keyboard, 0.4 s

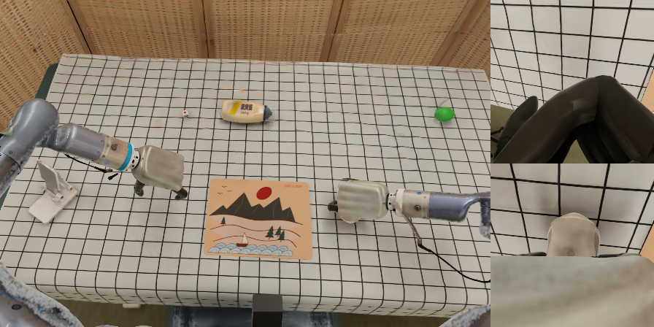R 258 826 377, 9 96 25, -100 10 -1, 56, tips -17 91 124, -32 137 142, -36 80 97, -44 81 71, -62 81 66. L -193 760 364, -26 95 -16, 97 26 -2, 70, tips 3 83 133, 18 141 147, 22 76 85, 36 79 70, 53 80 66. Camera 871, 0 86 51, 100 0 0

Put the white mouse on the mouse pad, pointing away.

R> r2 w1 x45 L> z6 thumb 0 -1 1
